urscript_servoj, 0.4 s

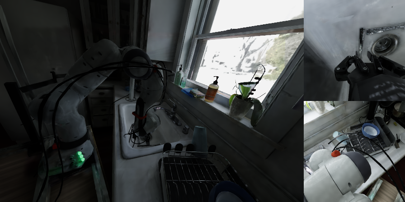R joints -23 43 8 -128 -111 172 123, 450 -47 -149, 18 -10 -98, 50 86 0, 42. Camera 46 -508 528, 58 69 -43, 80 -59 12
servoj([-0.4043, 0.7547, 0.1395, -2.2315, -1.9342, 2.9977, 2.1430])
rq_move(133)

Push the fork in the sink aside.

servoj([-0.4038, 0.7994, 0.1311, -2.1888, -1.9401, 2.9971, 2.1216])
